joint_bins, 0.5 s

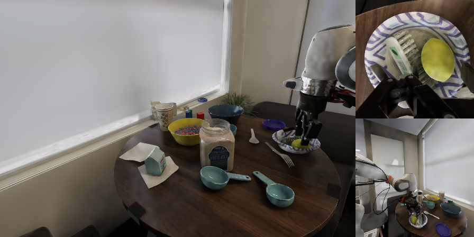R joints 5 -27 -11 -149 -10 125 -29, 401 -50 57, 6 -5 -100, -52 85 -8, 59. Camera 293 622 393, 68 -62 -38, -70 -71 -8

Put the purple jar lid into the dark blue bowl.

125 153 114 163 132 116 110 143
